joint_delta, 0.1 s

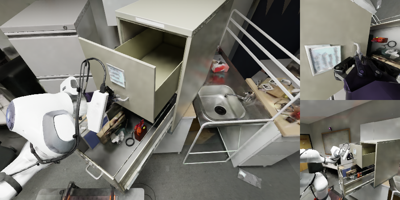R joints -11 -50 -10 -155 -53 154 -38, 433 -190 538, 66 -51 -55, -47 30 -83, 12. Camera 8 -340 1006, 66 1 -75, 0 -100 0

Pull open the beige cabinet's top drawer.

R511445509470521461490488
